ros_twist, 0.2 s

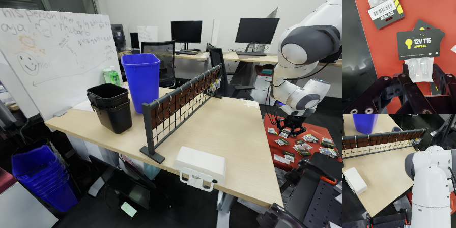R 313 -416 -105, 6 -3 -100, -99 -12 -5, 38. Camera 229 513 460, 67 -51 -54, -61 -79 -1

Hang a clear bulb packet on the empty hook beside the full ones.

twist: {linear: {x: -0.020, y: 0.056, z: 0.151}, angular: {x: -0.24, y: -0.36, z: 0.50}}
gripper: {position: 0.026}
